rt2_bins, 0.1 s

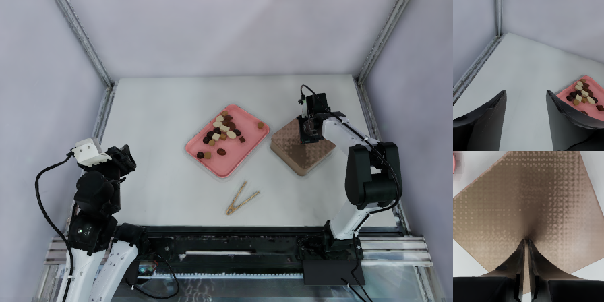R 380 -265 82, 49 4 -87, 9 -100 1, 0. L 214 327 303, 97 23 -5, 23 -95 21, 53. Camera -171 -3 957, 50 3 -87, 0 -100 -3

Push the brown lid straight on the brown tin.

0 128 128 128 128 128 128 255 128 128 128 128 128 128 103
